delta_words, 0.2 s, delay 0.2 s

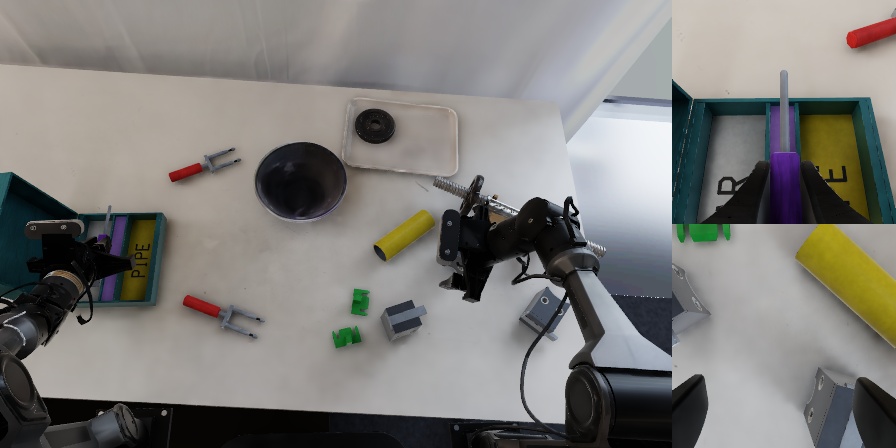R 236 744 279, -31 94 10, 22 -3 98, 79. L -389 772 312, -3 66 75, 100 0 4, 15. Camera 867, 4 91 42, 100 -5 0

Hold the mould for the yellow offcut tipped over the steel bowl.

R left 73 down 12 near 80 tipnear 2 ccw 28 tipright 18 open 1 L right 0 close 15
